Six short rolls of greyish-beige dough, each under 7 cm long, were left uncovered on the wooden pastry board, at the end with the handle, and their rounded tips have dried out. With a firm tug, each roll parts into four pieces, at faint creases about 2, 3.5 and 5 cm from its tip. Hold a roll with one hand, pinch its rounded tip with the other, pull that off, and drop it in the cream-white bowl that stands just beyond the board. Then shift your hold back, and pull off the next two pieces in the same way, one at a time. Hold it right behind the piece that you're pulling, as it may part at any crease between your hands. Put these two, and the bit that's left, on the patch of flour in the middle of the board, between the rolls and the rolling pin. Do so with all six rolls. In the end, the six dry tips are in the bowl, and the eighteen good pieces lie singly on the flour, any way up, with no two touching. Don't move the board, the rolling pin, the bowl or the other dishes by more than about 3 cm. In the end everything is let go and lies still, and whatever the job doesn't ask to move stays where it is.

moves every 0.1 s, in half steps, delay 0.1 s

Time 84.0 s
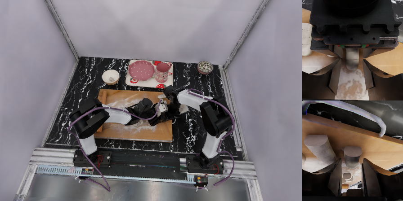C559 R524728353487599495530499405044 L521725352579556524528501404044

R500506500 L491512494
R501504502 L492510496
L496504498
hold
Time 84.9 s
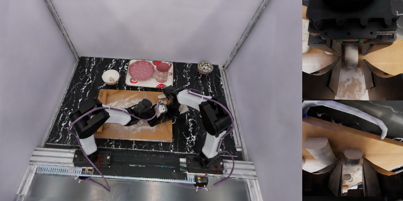C559 R524729353487599494531499405038 L520726351579557523528500404038

R498498501500500500468 L500500500500500500469
R500498503500500500483 L500500500500500500485
R500498503500500500483 L499500498500500500485
R500498503500500500483 L499500498500500500485
R509486506 L478480494
R519474509 L458460486
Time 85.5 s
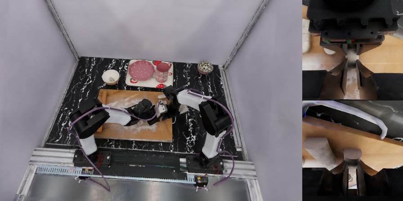C559 R524729353487599494531498405018 L520726351579557524528501404017

R524472509 L433448480
R535476514504502495490 L415444473
R554488520508504487490 L407450472
R571506519509508476490 L401458466492504506490
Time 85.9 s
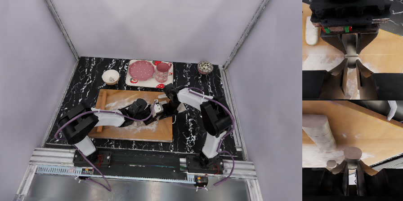C559 R518723352475596490535499406018 L513719350580555526530503405017

R578520515506508471490 L400464465490504507490
R538510494501502482490 L412468492492502506490
R517506483498496491490 L413480514492500506490
R509504481498496494490 L419490528490498507490
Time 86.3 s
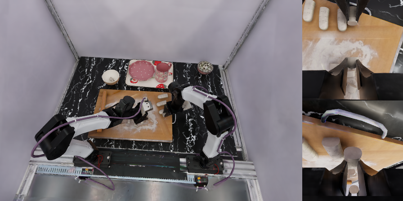C559 R528725357484599495529500404018 L498710349579554529532503405017

R493502478498496494490 L430492539490496507490
R479502475 L444482549494494505490
R465498476 L453470562497494500490
R471498484 L456468572499492498490
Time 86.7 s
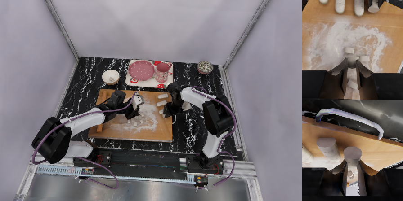C559 R527725355487599494532499405018 L488711356575559532539501408017

R484496495 L455476573497490500490
R494496502500506500490 L457478569496490501490
R497496502500506500490 L458474571497490500490
R497496502500506500490 L455472573497490500490
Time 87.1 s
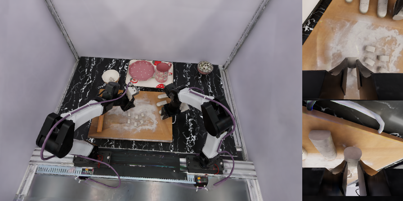C559 R524725353487599494533498406018 L480709369571559538547501412017

R497496502 L455474573497490500490
R497496502 L453474574497488500490
R497496502 L453476572496488498490
R497496502 L453474572496488498490
